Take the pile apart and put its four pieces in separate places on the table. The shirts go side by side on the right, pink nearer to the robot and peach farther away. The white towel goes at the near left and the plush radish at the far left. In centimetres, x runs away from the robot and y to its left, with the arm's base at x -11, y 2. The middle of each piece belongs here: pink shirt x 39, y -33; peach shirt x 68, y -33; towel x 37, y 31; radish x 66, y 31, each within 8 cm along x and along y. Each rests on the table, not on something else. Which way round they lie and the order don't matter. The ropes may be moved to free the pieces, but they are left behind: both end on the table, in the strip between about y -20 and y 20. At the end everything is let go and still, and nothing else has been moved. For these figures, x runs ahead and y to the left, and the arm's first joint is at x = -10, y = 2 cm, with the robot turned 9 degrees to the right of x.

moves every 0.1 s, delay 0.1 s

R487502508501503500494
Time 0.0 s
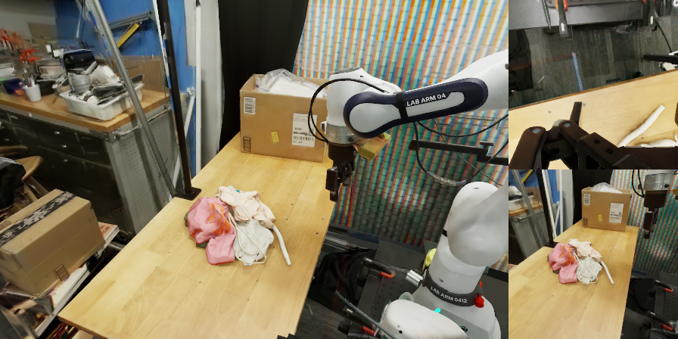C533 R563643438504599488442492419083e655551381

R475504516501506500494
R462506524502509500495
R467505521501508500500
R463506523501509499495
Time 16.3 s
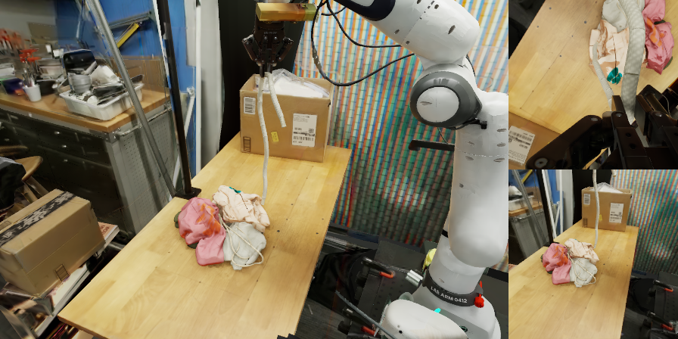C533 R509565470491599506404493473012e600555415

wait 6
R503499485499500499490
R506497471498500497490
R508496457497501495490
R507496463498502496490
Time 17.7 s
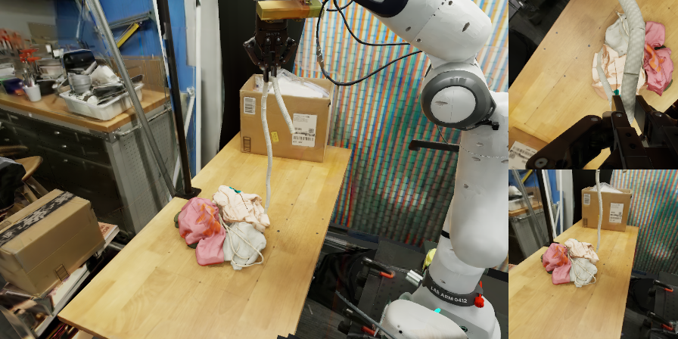C533 R511563451497600501404498472012e601554410

R498500465499504497490
R495501463500504498490
R493501457500504499490
R495501466500504499490
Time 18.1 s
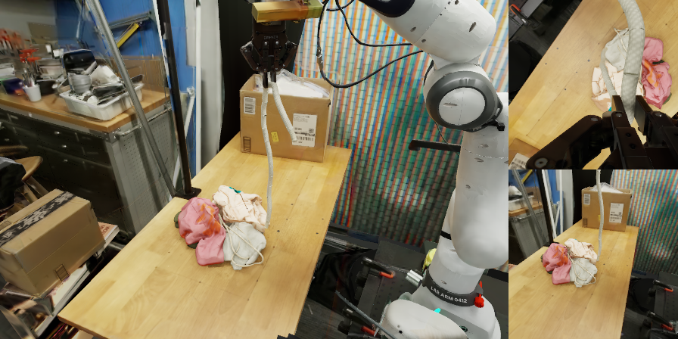C533 R510563440500600500404500473012e601553407

R493502466500504500490
R490504466500504500490
R486505461500504500490
R486505469501503501490
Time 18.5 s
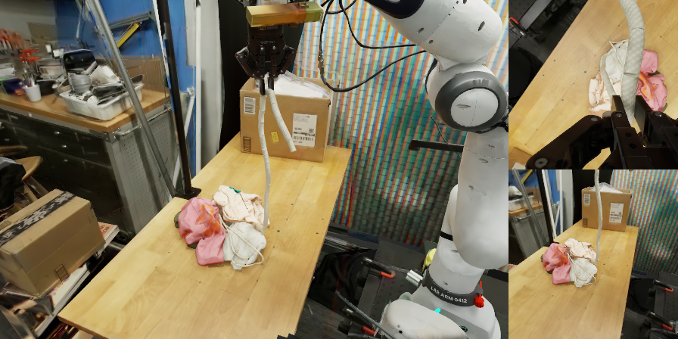C533 R508564428501600499403501474012e602552404

R483507468501503501490
R481509468501504502490
R478511465501504502490
R476516463501504502490
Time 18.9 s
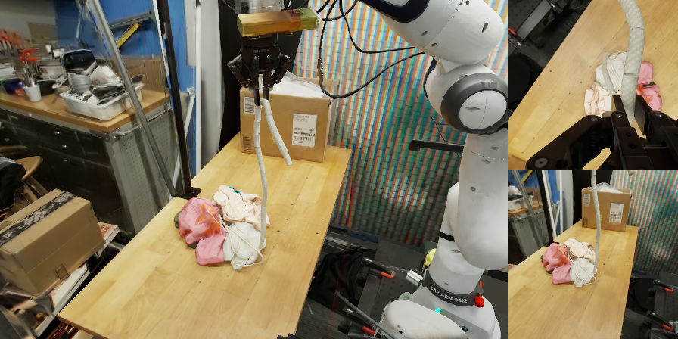C533 R504566417502600499403502474012e601552402

R475520462501503502490
R477520469501503502490
R478525472500503502490
R479530475500504502490
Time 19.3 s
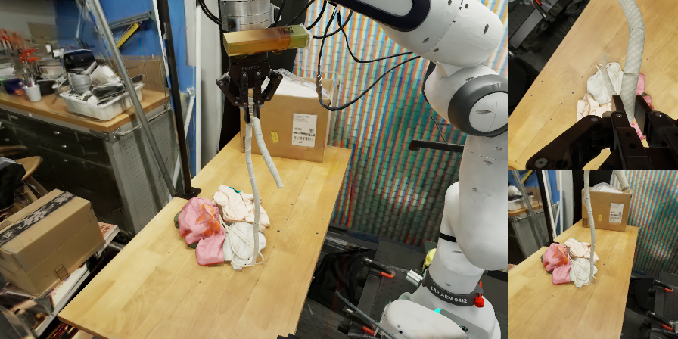C533 R499572406502600500404502474012e601552400

R481528479500504502490
R490533493500504502490
R498536506500505503490
R504539517500506503490
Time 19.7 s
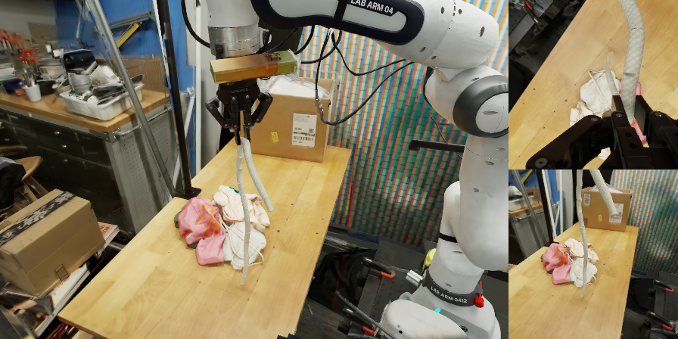C533 R495582402502600500403502474012e603552398

R510539525500506503490
R514538530499506503490
R515537531498504503490
R512527523498503503490
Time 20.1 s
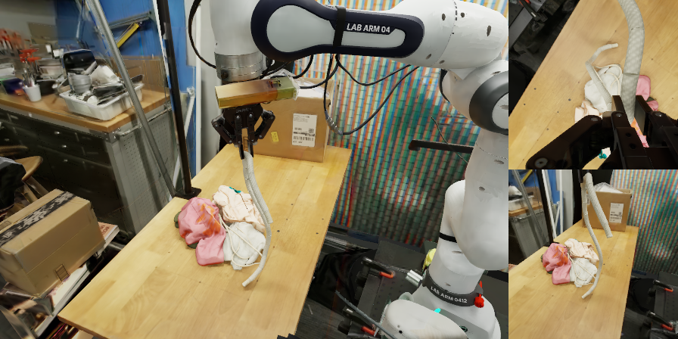C533 R498593410503600502402503479012e610549398

R511526522497502503490
R510527522497502504490
R510531526497502504490
R507524520497502504490
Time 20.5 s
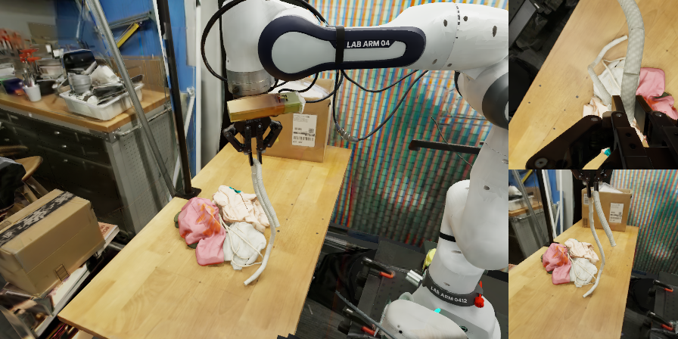C533 R503602417504600503402504481012e616548397

R507525521496502504490
R506526522496503504490
R507529525496503505490
R504522520496502505490
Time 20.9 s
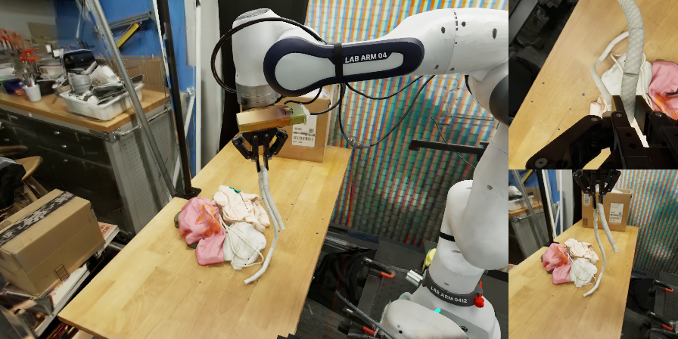C533 R507611424504600503402505483012e620547397

R505523520496502505490
R505524521497503505490
R506528524497503505490
R503522519497502504490
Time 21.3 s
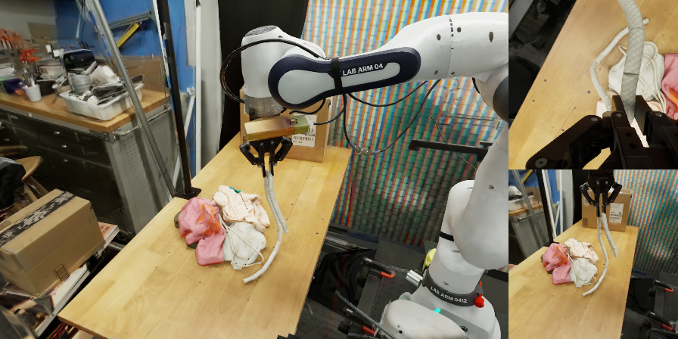C533 R511620431504600503401504485012e622547397

R504523521497502504490
R504524524497503504490
R505527528497503505490
R502521523498503505490
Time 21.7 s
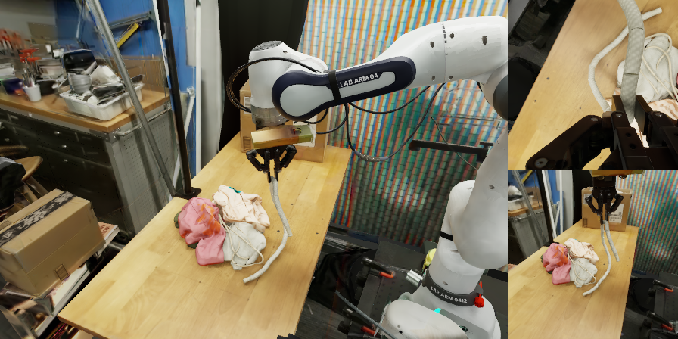C533 R515628438504600502401504487012e623547398

R503522523498503505490
R503523524498503505490
R505527528498503504490
R502520523498502504490
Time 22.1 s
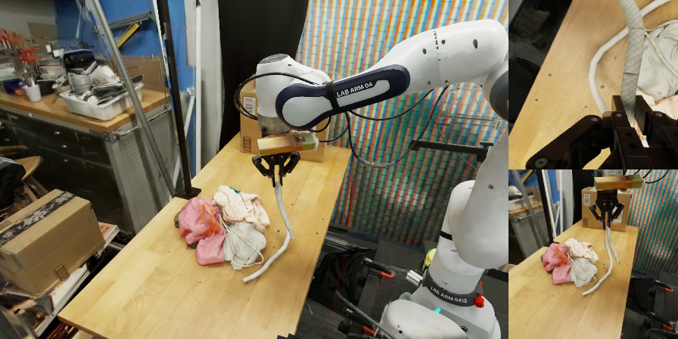C533 R519637444504600501401504489012e624547399

R502522525499502506490
R501524527499503508490
R503529531499503510490
R502522525498503509490
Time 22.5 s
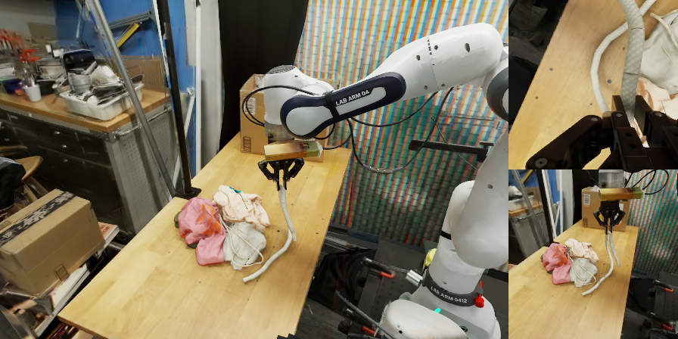C533 R522645451501600501400501490012e624547400

R502522525498503510490
R502522526498504512490
R503526529498504514490
R502519524498504512490
